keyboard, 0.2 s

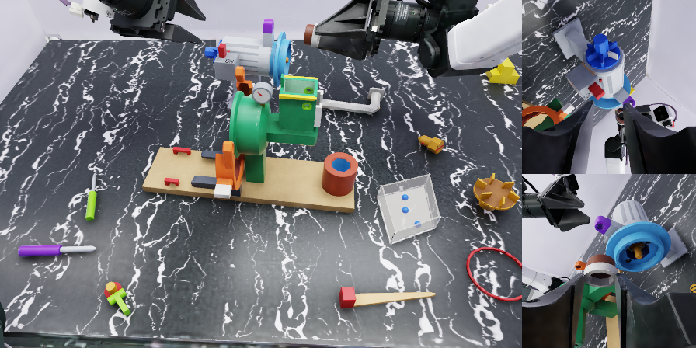R 96 317 590, -96 -1 29, 15 85 51, 35. L -116 301 585, 35 74 58, 22 -67 71, 32. Camera 483, -1 74 67, 100 2 0

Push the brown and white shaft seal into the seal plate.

R> f16 w4 q1 x35 L> d1 f8 w7 k2 q2 j2 x1
